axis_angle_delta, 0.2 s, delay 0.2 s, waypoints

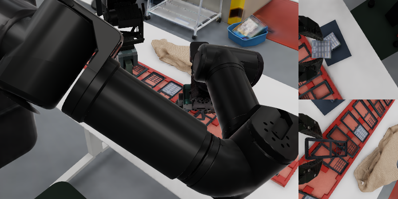R 446 -178 60, 40 28 -87, 63 -78 4, 54. L 362 18 82, 0 1 -100, 52 85 0, 47. Camera -182 -559 763, 55 49 -67, 67 -75 0

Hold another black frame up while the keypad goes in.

right position: -0.9 3.5 0.3; rotation: 0.04 0.14 0.99 17.3; gripper: 4.0
left position: 0.7 0.2 0.1; rotation: -0.03 -0.01 -1.00 11.1; gripper: 4.2
